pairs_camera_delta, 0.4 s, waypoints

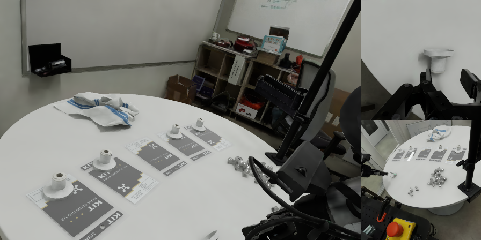R 105 204 412, -62 47 63, 62 -19 76, 45. Camera 403, 25 -88 -41

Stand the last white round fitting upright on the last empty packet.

position x=-12 y=+13 z=+12 rotation rx=-1.5 ry=-0.3 rz=-0.3 grip=+1
